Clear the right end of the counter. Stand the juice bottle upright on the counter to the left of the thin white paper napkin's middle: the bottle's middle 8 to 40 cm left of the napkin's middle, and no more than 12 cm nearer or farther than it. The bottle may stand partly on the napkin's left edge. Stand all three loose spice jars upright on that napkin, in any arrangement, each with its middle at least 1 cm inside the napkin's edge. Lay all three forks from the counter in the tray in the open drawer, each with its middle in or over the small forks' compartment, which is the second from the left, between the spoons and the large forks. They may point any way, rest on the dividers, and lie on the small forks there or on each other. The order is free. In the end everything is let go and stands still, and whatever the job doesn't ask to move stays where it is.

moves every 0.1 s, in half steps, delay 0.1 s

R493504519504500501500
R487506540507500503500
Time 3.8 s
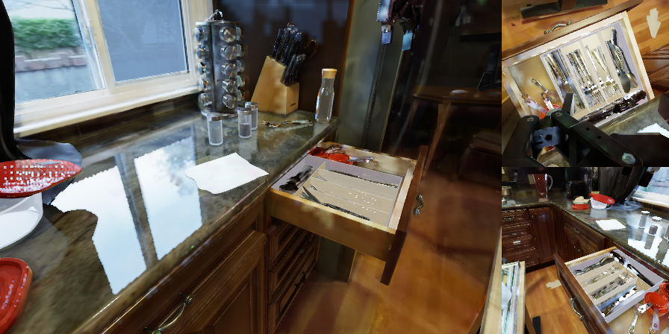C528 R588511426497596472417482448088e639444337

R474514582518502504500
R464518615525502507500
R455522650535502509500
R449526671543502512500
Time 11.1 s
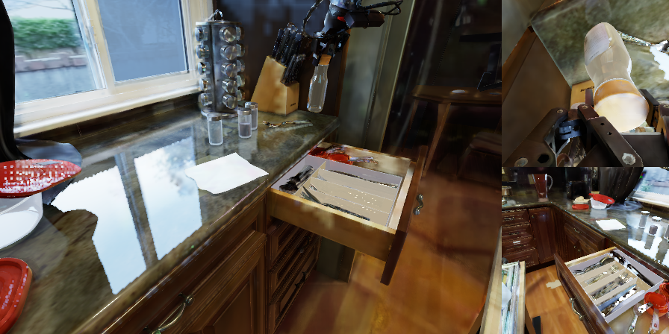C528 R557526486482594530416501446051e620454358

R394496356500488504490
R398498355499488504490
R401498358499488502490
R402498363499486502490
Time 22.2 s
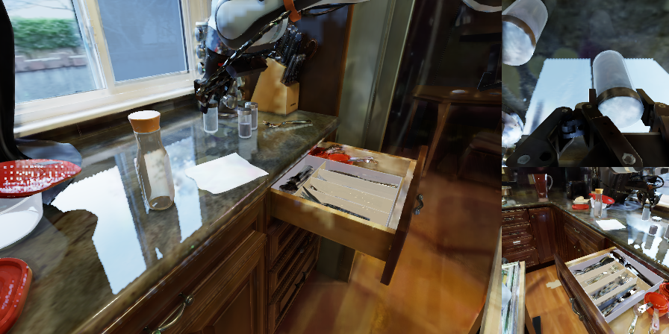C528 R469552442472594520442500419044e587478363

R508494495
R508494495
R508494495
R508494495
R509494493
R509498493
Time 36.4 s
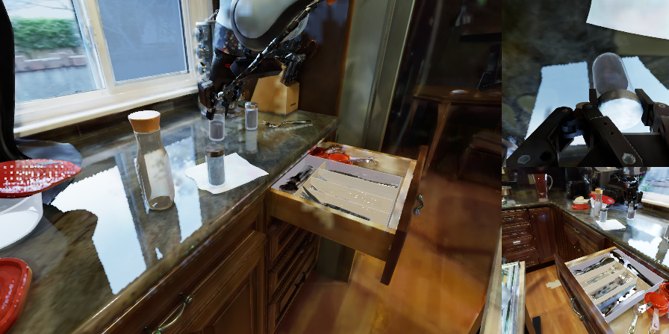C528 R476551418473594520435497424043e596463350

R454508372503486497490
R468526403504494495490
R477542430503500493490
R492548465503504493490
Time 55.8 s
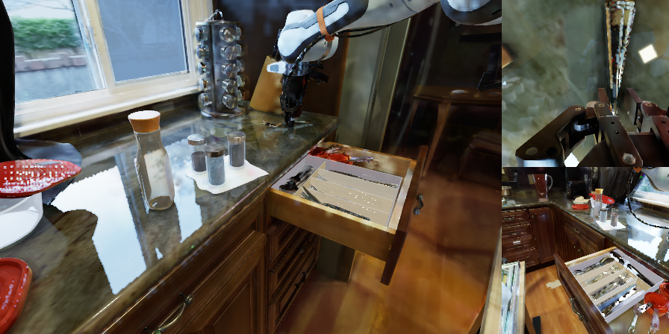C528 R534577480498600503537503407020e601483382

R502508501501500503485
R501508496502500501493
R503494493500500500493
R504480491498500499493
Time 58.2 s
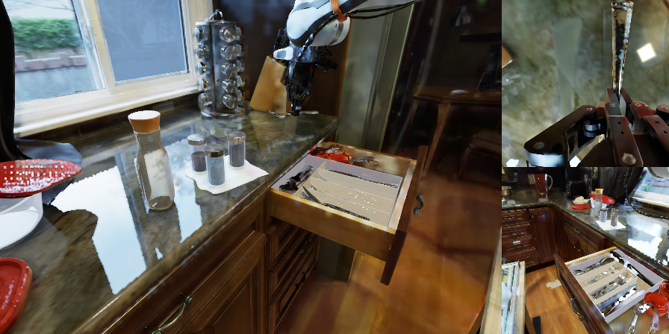C528 R538566476498600503537504407007e606473377

R498502506
R496502505
R504502489
R511502472
R524500441502510501493
R539494412502520501493
R555486375500540500493
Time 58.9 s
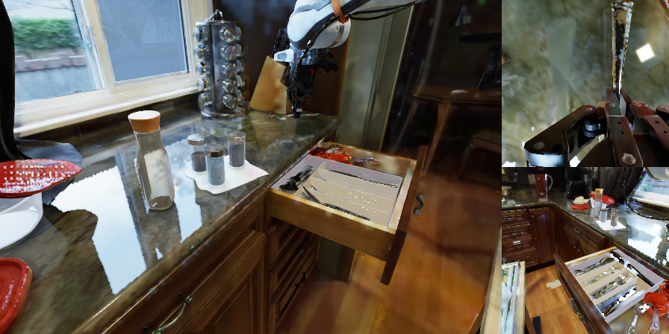C528 R539568474498600503536503407007e607471375

R567480348500554500493
R578478331500566500493
R588478322500574500493
R593480319500578500493
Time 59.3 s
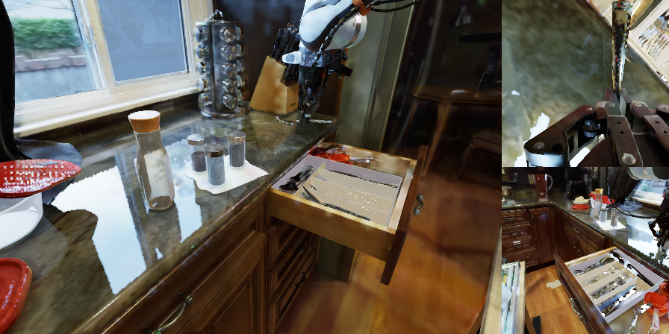C528 R545567456499600501512501401007e612460364

R594482322500582500493
R594486324502580501493
R590488327502578501493
R582512345503568503493
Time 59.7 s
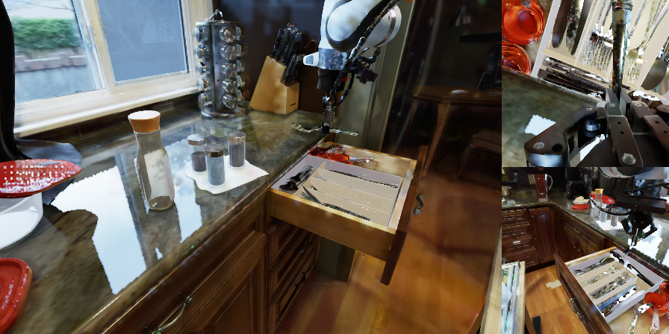C528 R555566435501600499478499402007e621450350

R573532361503560503493
R560574392503542503493
R546608417503526503493
R528636448503516503493
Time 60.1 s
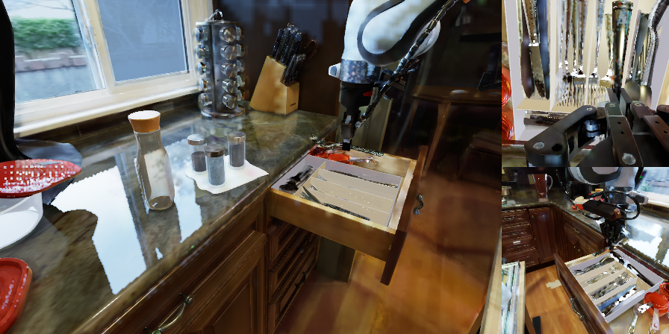C528 R566573413502600498450500413007e631445338

R515652471503510503493
R504650489503508503493
R496644499501508503493
R492618504499508502493
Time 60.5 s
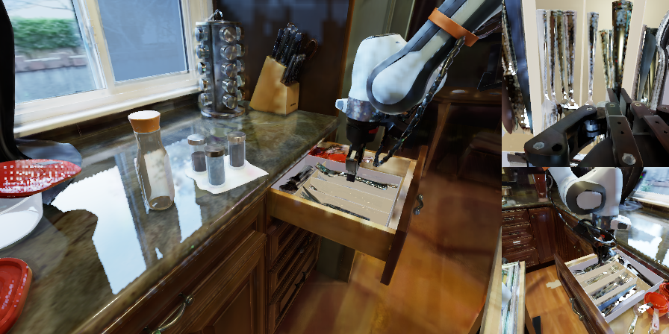C528 R569593408501600500448500415007e625447344

R491594507499508502493
R488564508501508503493
R485540511501508503493
R484520513500508504493
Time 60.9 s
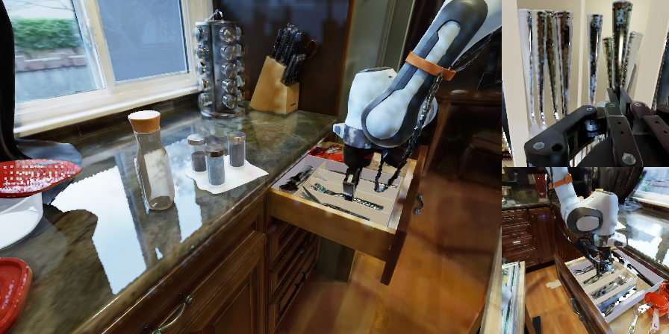C528 R570608407502600499448500414007e616452353

R485506511500508504493
R488502510500508504493
R491502507501508503493
R493502508501508503493
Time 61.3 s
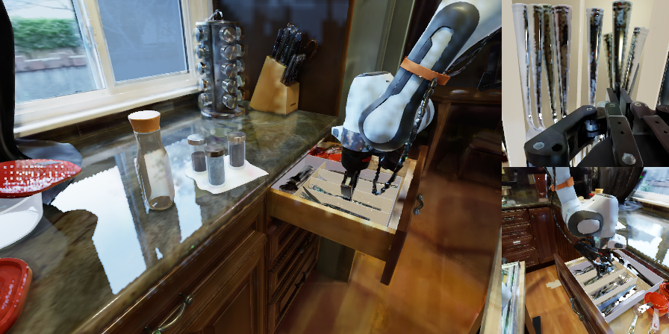C528 R569610407501600500448500415007e615454354

R493502508501508503493
R493502508501506503493
R495500507
R498500506
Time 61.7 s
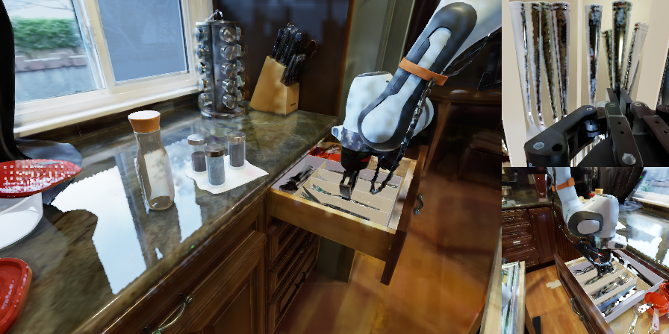C528 R568610408500600500446500416007e615454354

hold
hold
hold
hold
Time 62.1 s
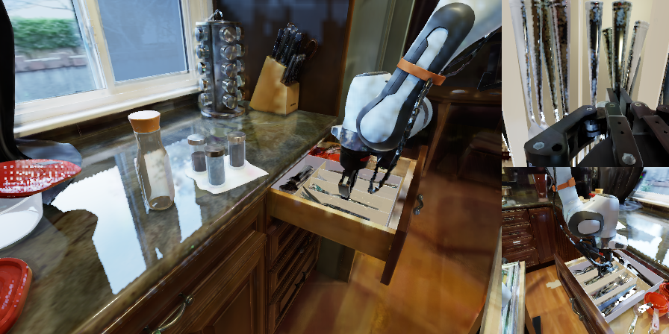C528 R568610408500600500445500416007e614454354

hold
R501502498500500500519
R501502498500500500519
R501500498500500500519
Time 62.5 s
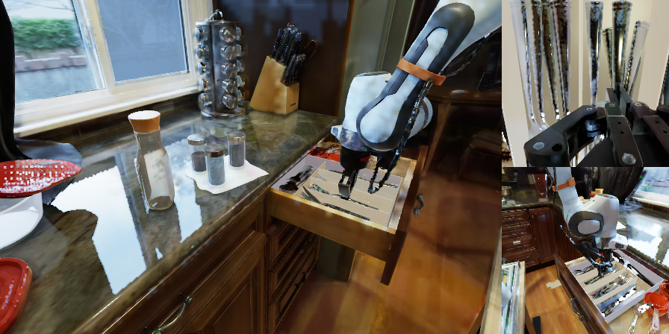C528 R568610409500600500445500416012e614454354

R501500498498500499510
R501484496
R501468496
R501436496
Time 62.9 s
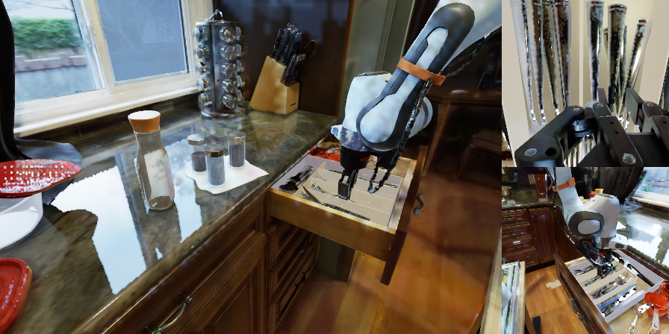C528 R568610409500600500445500416027e614454354

R504406495
R505370493498500499540
R508346490498500499540
R513340488499500497540
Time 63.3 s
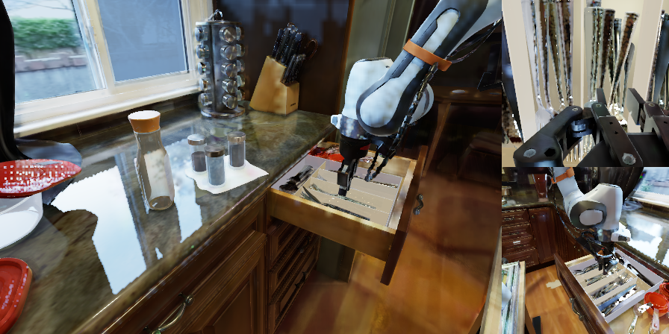C528 R567600410499600500445499417033e620450349

R516342487499500497540
R520364486501498496540
R521386489501498496533
R523426489502498494525
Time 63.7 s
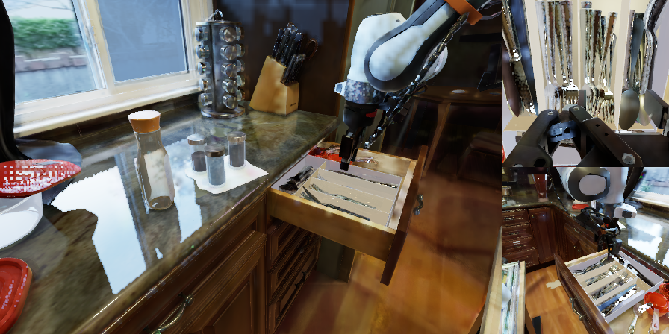C528 R565579409498600499444498417068e631445338

R522458491500498494516
R522480493501498492507
R521492495501498492500
R520494497501498492500
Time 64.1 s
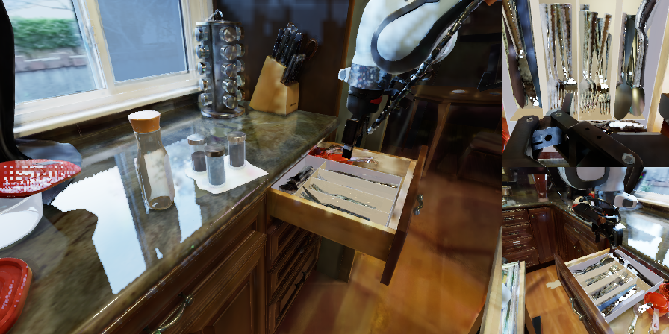C528 R566573409497600500444498417088e635444334

R518494496500498494500
R516492497
R511492498
R507492498
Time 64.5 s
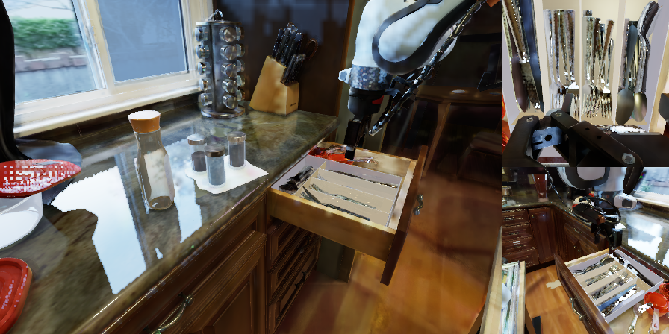C528 R568573409500600499445499416088e635444334

R503494499
hold
hold
hold
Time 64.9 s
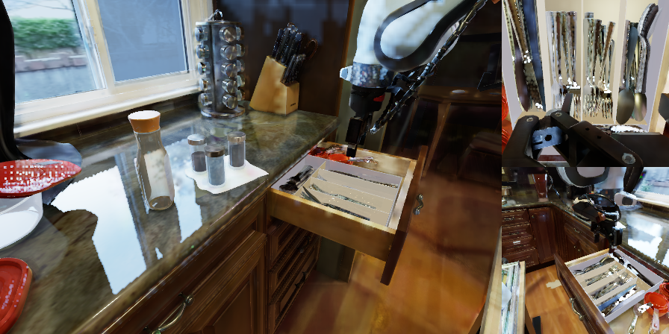C528 R568572409500600500445500416088e636444333

hold
hold
hold
hold
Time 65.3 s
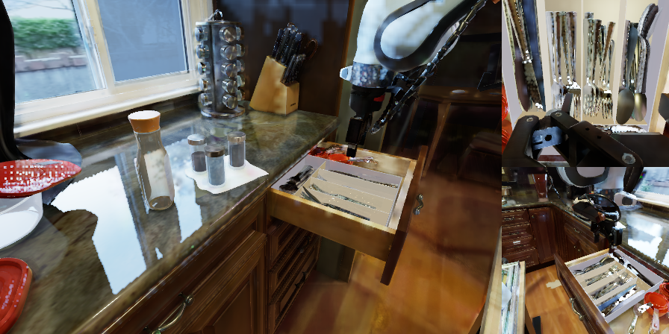C528 R568572408500600500445500416088e636444333

hold
hold
hold
hold
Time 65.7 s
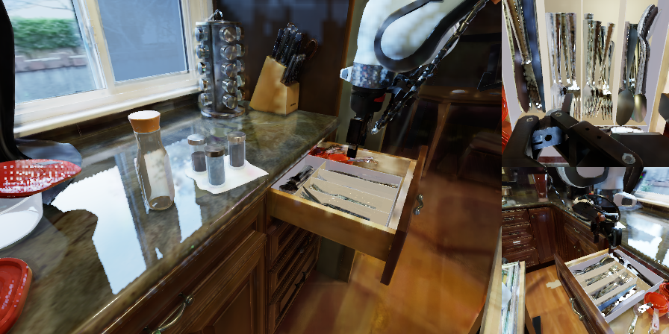C528 R568572408500600500445500416088e636444333

hold
hold
hold
hold
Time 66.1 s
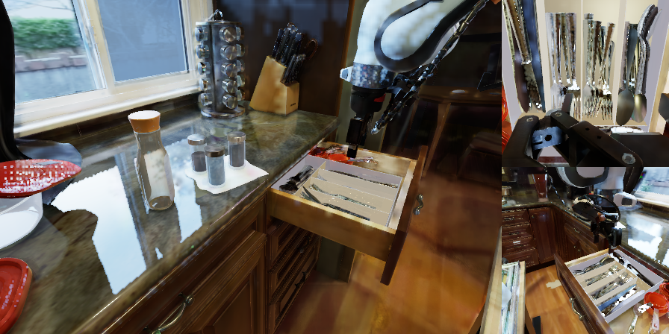C528 R568572408500600500445500416088e636444333

done
